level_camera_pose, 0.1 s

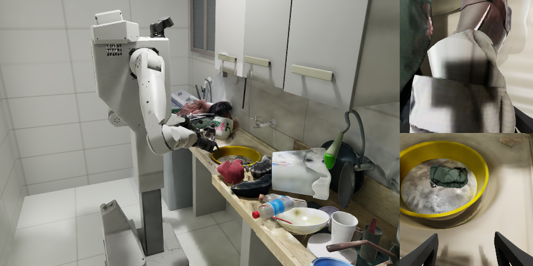R 88 697 1637, 70 54 47, 58 -4 -81, 58. L -26 778 2070, 43 74 52, 54 25 -80, 65. Base. Head 0 57. Camera 799, 0 34 94, 100 0 0
R522674659570554547558496419058 L493694768543574552554525420065 B500500500 E500500

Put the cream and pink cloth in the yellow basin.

L496688760553572544546519413024
